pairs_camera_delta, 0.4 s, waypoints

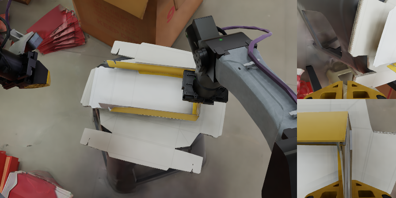R 126 -4 686, -1 31 95, 99 13 -3, 3. L -254 -43 670, 51 30 80, 86 -20 -47, 0. Camera 700, 0 -34 -94

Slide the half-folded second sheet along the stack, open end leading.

R: position x=-52 y=-8 z=+21 rotation rx=-2.3 ry=+0.8 rz=+0.5 grip=-3 | L: position x=+0 y=-1 z=+0 rotation rx=-0.1 ry=+0.0 rz=-0.1
